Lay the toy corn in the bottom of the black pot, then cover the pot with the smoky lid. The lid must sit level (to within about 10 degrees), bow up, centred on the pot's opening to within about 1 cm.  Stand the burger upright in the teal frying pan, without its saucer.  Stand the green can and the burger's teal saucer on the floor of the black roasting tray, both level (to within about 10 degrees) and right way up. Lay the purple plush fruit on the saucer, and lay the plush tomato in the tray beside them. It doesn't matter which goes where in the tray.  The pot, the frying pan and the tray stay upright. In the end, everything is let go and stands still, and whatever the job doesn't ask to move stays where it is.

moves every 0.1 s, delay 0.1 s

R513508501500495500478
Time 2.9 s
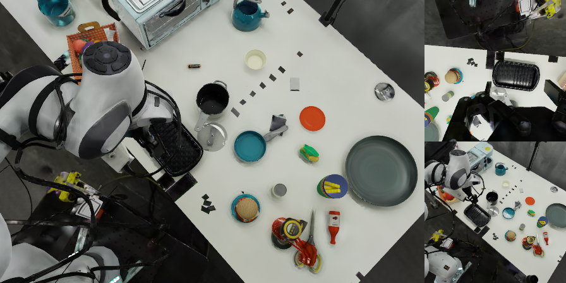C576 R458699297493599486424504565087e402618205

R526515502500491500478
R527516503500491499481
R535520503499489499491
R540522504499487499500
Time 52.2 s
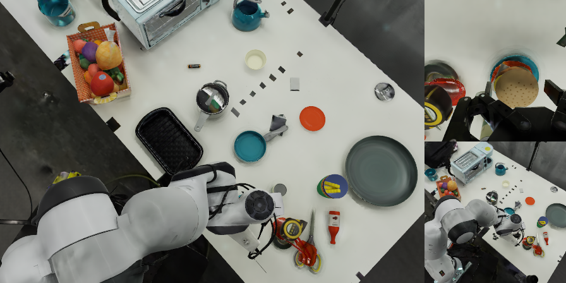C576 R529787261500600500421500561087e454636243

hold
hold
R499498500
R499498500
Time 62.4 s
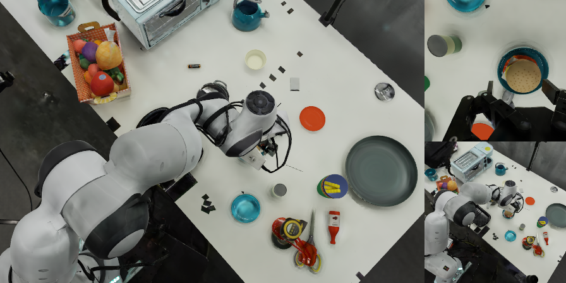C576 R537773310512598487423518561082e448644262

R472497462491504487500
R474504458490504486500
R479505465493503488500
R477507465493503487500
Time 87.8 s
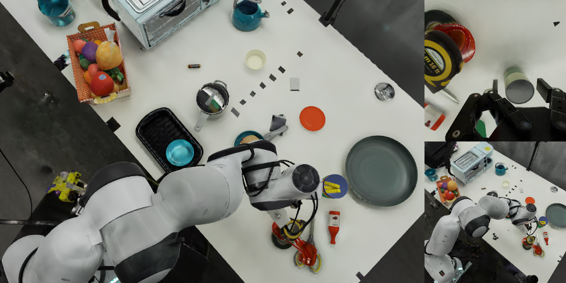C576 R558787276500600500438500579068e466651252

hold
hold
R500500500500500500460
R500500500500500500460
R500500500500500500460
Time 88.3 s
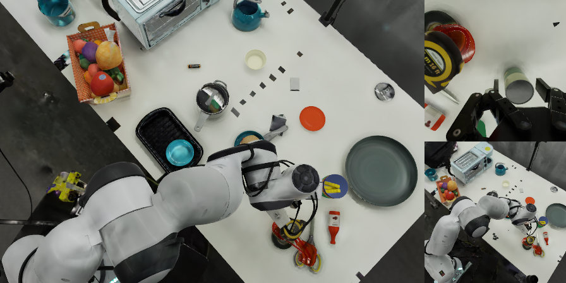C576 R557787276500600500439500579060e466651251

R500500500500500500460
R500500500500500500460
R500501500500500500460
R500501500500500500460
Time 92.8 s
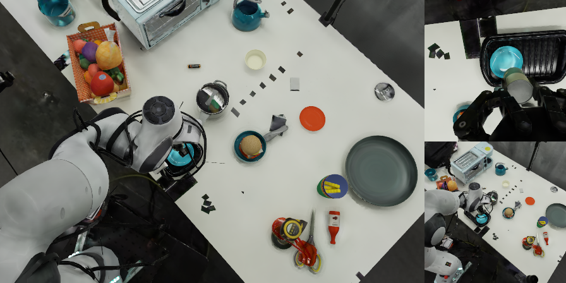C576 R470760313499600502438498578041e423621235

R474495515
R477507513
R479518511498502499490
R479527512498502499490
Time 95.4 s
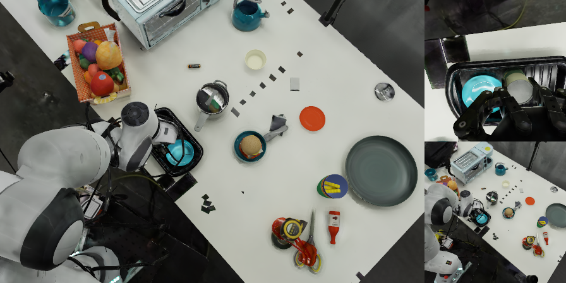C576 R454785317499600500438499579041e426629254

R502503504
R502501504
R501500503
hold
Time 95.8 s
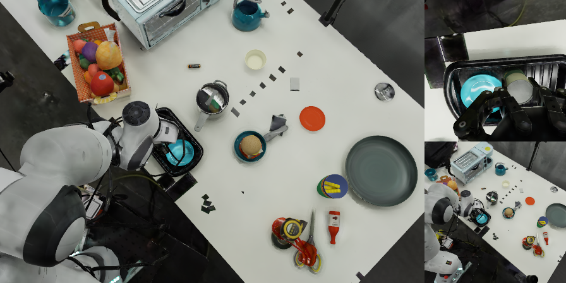C576 R455786318500600501439499579041e426629255

hold
hold
hold
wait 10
R500500498499500500539
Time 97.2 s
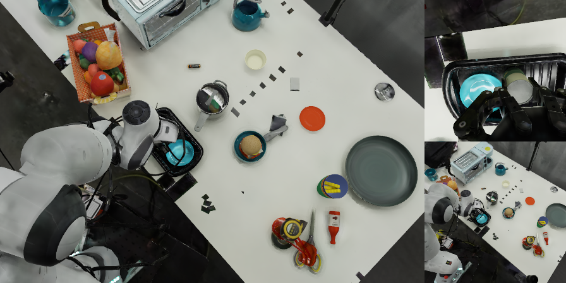C576 R455786318500600501439499579041e426630256

R500500498499500500539
R500500498499500500539
R501499500500499499532
R501499501501499499523
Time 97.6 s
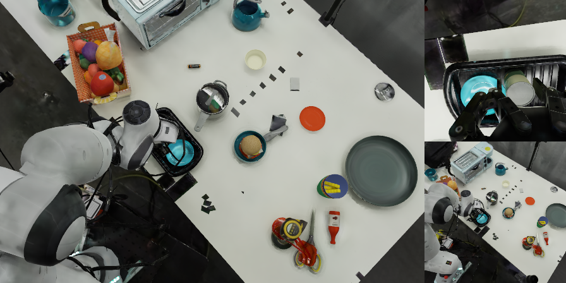C576 R454786317499600500439500579064e426630256

R501499501501499499515
R501499501501499499507
R501499501
R501499501
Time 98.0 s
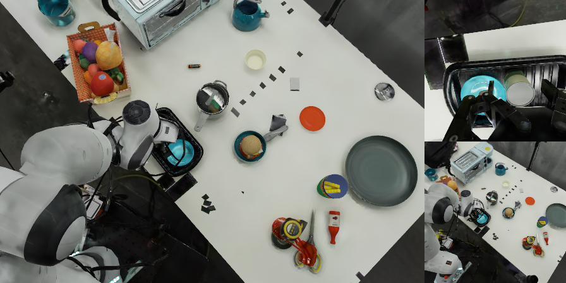C576 R454786317499600500439500579079e426630256

R501499501
R501499501
hold
hold
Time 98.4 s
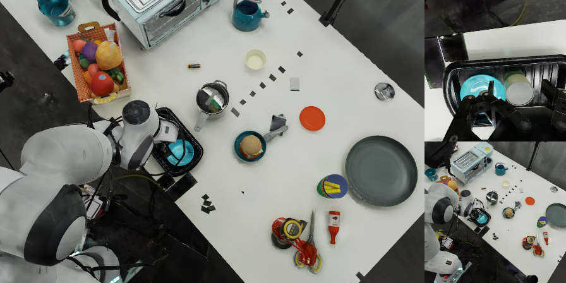C576 R455786318500600500438500579080e426630256

hold
R499483500
R498467500
R489450511499507500500
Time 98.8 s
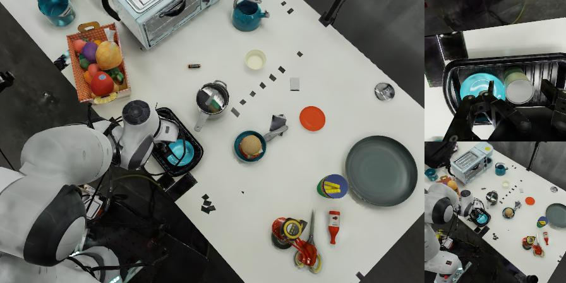C576 R455784319501600501438499579080e425628253

R479437519499513501500
R471443527499516501500
R468454530499516501500
R469467530498516502500
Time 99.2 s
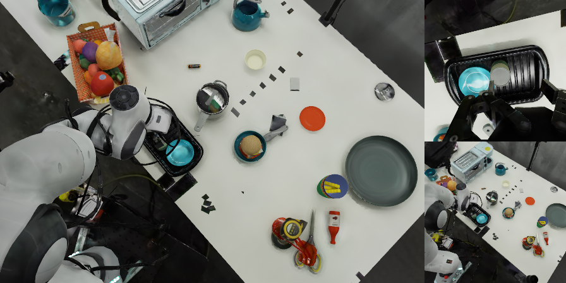C576 R449769327501600503450498587080e421624246

R477481522497512502500
R478486525497512502500
R476488528497513501500
R472487534497514501500
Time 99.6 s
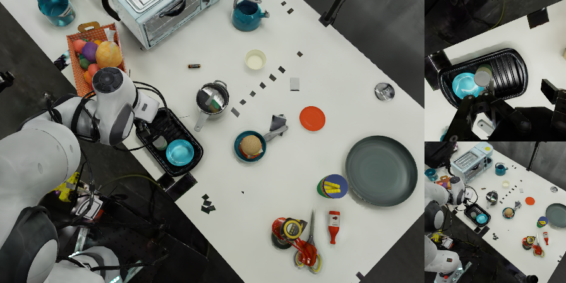C576 R443763333501600503461497592080e419623245

R476491528497511501500
R476492530496511501500
R476492532496512502500
R473490536496514502500
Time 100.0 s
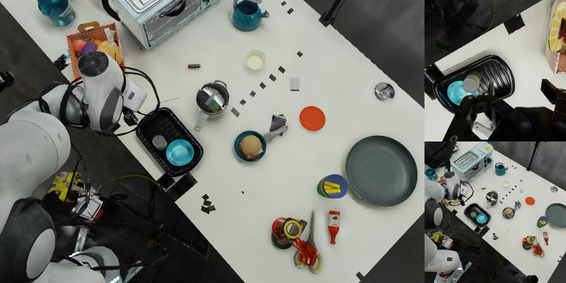C576 R436759341501600503473497596080e417624247

R477493531496511501500
R475493532497511501500
R474492533497513501500
R471490536496514501500
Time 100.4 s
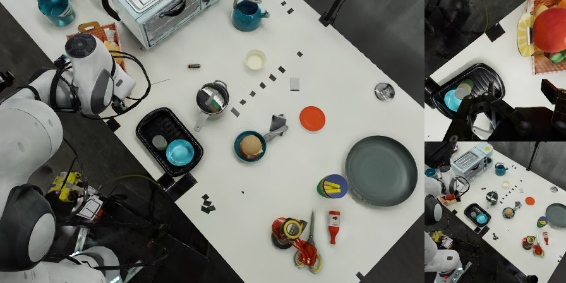C576 R429755352501600504487497599080e415626251

R476492530496511501500
R475492532496511501500
R475492533496512501500
R472490537497514501500
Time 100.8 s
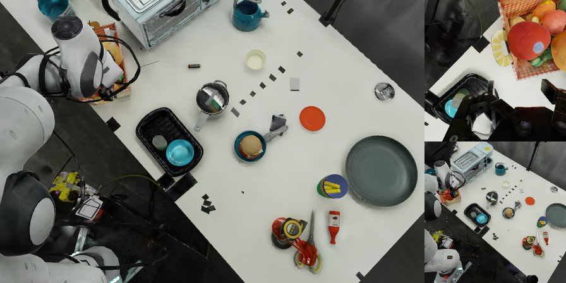C576 R422752360501600503500497600080e414628255

R476493531497511501500
R474492532497511502500
R473492533496512502500
R469490537496514502500
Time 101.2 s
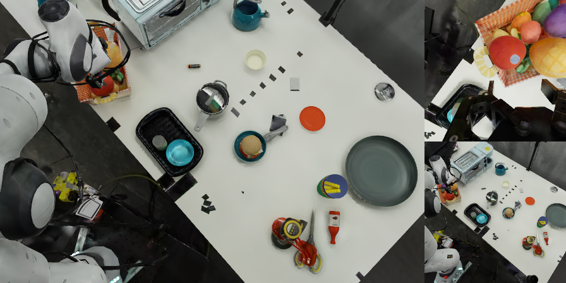C576 R416749368501600503511496599080e412630259

R473492531496511502500
R471492533497512502500
R470492534497513502500
R468490538497514502500
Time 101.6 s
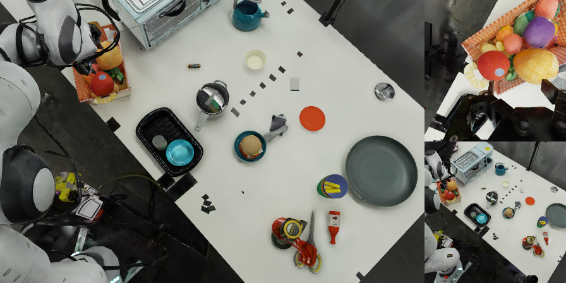C576 R409745378502600503525496597080e409634265

R473492531496511502500
R471495533496511502500
R471497534496512502500
R470498535497512502500
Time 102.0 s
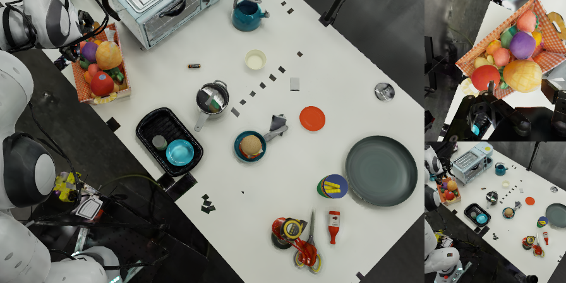C576 R402742386502600503536497593080e407638270

R475500528497509503500
R479507524497508503500
R483512519497507503500
R484514516497507503500
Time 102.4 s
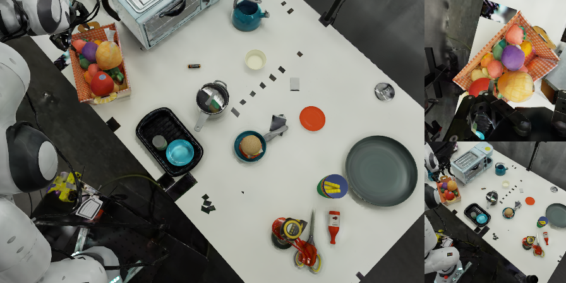C576 R397742394502600503545496589080e405644276

R484514513497506503500
R484510510497505503500
R486509507497504503500
R488508504497504504500
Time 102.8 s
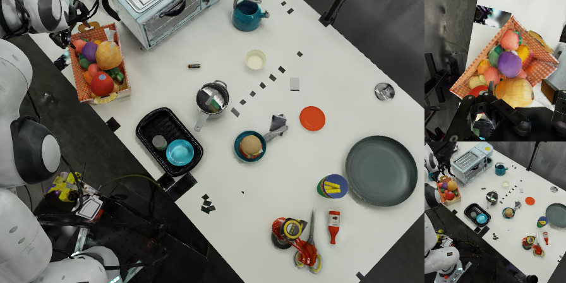C576 R395746397503600503550496586080e404649279

R490509502497503504500
R491510501497503504500
R490510501497503504500
R490507501497502504500
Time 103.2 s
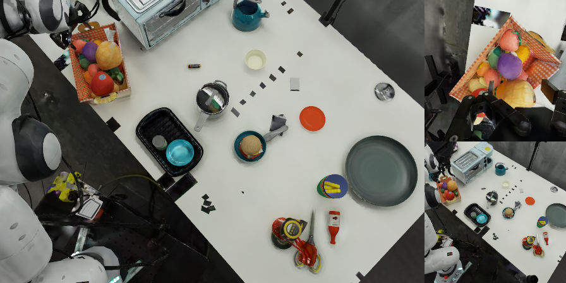C576 R395749397504600502553496585080e404650281

R489504502498502504500
R489502502498501504500
R489501502498501504500
R489501501498500504500
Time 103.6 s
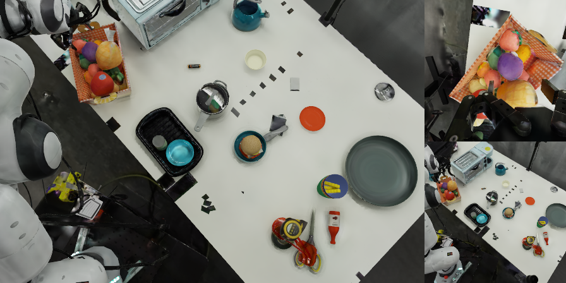C576 R395749397504600502554496584080e403651281

R489501501498500504500
R491501500498500503500
R495501500498499502500
hold
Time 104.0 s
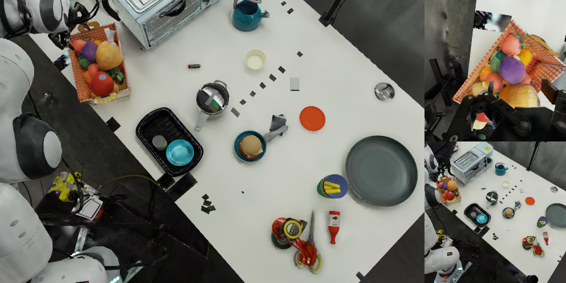C576 R393750398501600501555499583080e403652282

hold
hold
hold
hold
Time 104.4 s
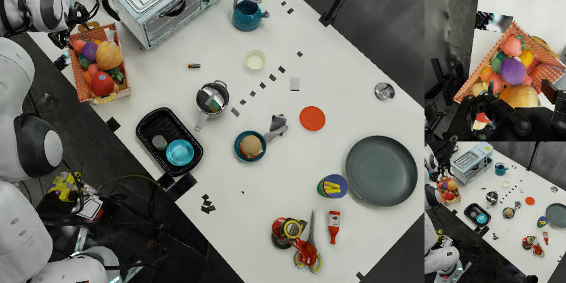C576 R392750398500600500555500584080e403653282

hold
R503513499500501500500
R506527499500503500500
R507539500500503501500
R506544501501504501500
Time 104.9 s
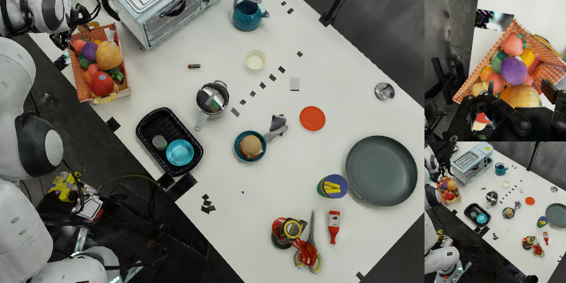C576 R394754397500600498555501583080e403655284

R505542502502504501500
R503535502503503500500
R501527502503503500500
R500520501503502500500
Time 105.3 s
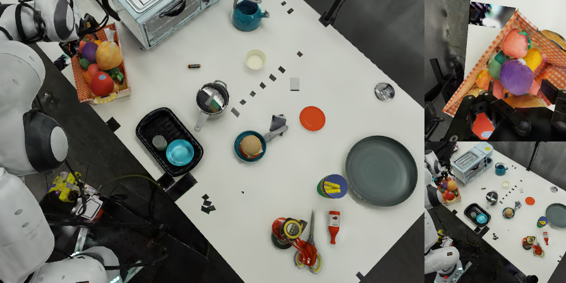C576 R395765398500600498556502583080e403659286

R500515501502502501500
R500512501502502501500
R500511501503502501500
R500510502503502501500
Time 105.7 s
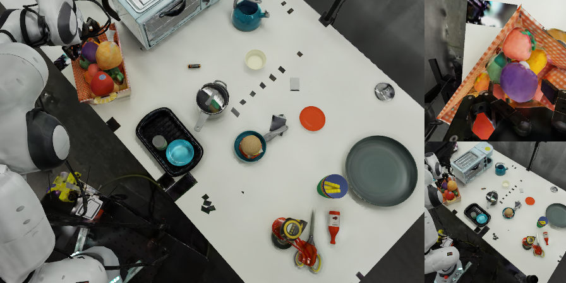C576 R395770397500600498556502583080e403661287

R500511501503502500500
R500512501502502500500
R500509501502502500500
R500507501503502501500
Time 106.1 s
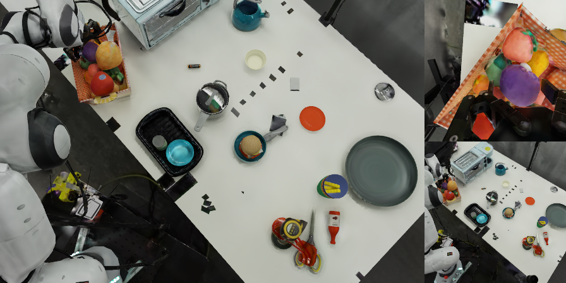C576 R395772397500600498556502583080e402662288

R500504502503502501500
R500502502503502501500
R500501501503502501500
R500501501503502500500
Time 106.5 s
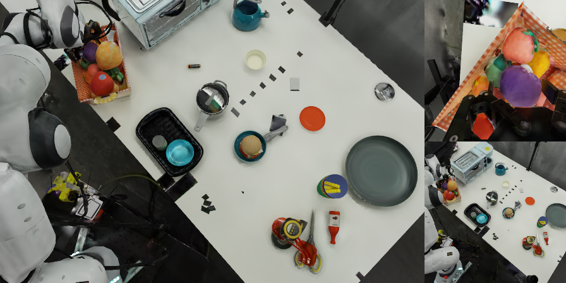C576 R395773398500600498556501583080e402663288

hold
R500501497
R500499497
R500497497
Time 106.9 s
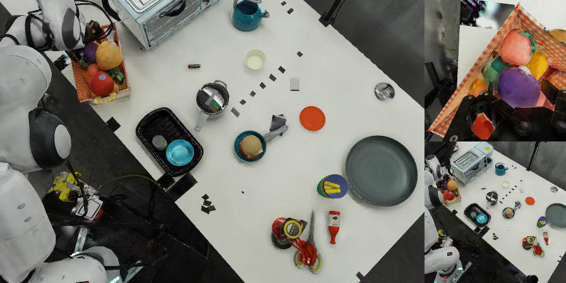C576 R395775399500600500557500582080e403662288

R500496497
R500495498
R500497498
hold
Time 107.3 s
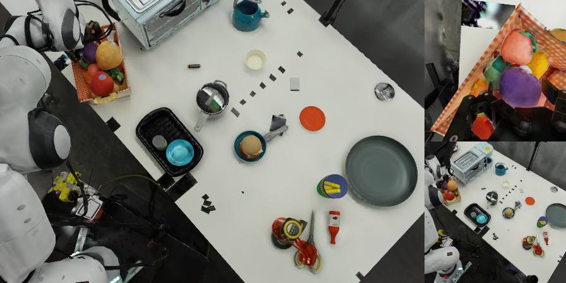C576 R394774398500600501558500582080e403661288

hold
R502502500
R502501501
R501501502
